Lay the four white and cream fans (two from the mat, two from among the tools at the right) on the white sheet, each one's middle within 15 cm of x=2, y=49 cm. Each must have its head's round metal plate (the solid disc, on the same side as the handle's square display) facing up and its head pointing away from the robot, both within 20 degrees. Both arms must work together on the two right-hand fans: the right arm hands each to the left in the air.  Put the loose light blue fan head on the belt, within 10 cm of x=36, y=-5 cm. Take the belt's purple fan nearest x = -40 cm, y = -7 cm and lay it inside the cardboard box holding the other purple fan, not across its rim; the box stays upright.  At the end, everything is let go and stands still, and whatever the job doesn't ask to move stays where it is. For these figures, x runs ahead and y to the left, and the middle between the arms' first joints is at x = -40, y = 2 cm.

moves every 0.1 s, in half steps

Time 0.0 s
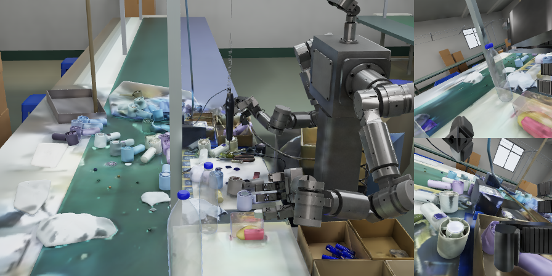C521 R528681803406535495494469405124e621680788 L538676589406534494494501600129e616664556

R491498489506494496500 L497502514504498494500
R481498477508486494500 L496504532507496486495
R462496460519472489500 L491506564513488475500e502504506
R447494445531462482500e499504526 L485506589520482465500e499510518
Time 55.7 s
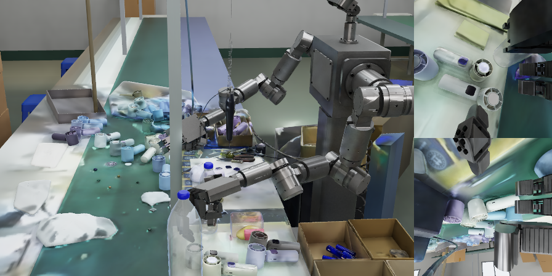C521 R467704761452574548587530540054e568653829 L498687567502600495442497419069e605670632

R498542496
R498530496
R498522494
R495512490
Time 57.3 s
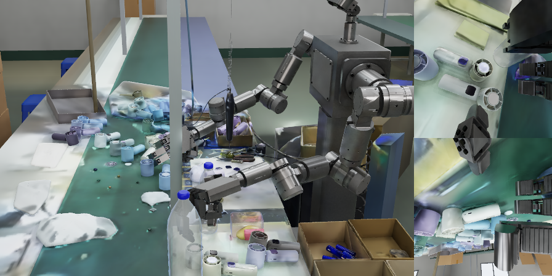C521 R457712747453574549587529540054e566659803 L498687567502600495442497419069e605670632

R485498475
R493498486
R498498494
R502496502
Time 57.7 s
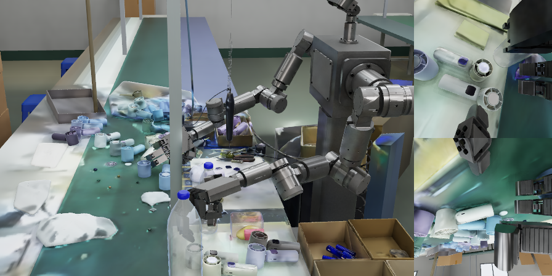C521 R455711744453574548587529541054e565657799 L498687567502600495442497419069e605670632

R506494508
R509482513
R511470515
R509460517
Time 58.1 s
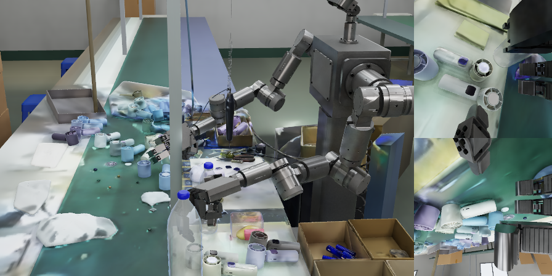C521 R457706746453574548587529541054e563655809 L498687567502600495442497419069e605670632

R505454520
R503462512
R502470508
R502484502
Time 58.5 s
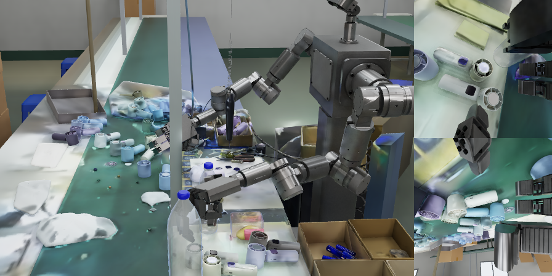C521 R458699748452574548586529541054e559648817 L498687567502600495442497419069e605670632

R500496502
hold
hold
hold
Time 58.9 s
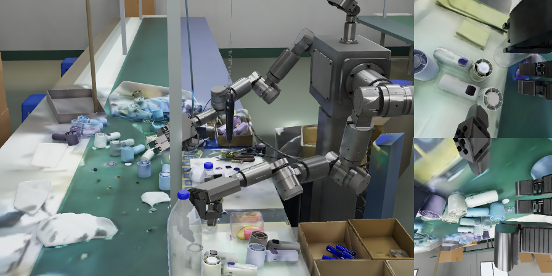C521 R458699748453574548587529541054e558648817 L498687567502600495442497419069e605670632

hold
hold
hold
hold
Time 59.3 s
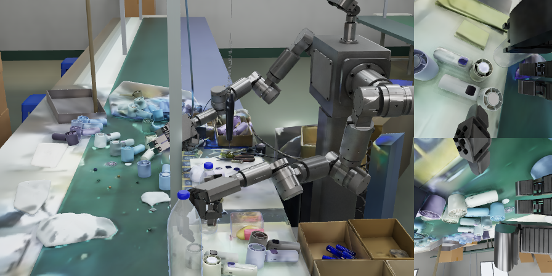C521 R458699748453574548587529541054e558648817 L498687567502600495442497419069e605670632

hold
hold
hold
hold
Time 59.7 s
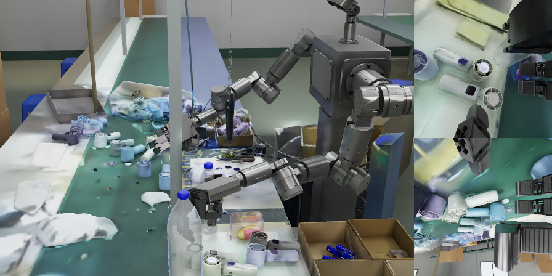C521 R458699748453574548587529541054e558648817 L498687567502600495442497419069e605670632

done
